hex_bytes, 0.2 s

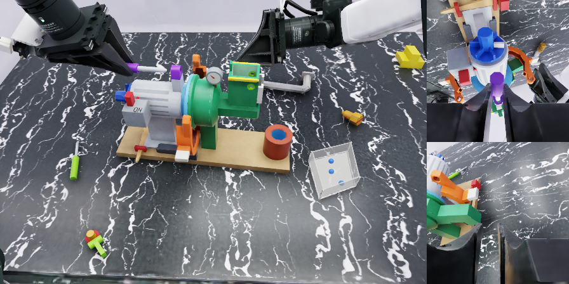R 48 371 563, -99 15 4, 10 41 91, 22. L -154 298 437, 28 94 20, 14 -24 96, 14. Camera 483, -1 74 67, 100 2 0

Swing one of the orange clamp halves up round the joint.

7EA7E88278497EA9CDC32800800800800800800FFF
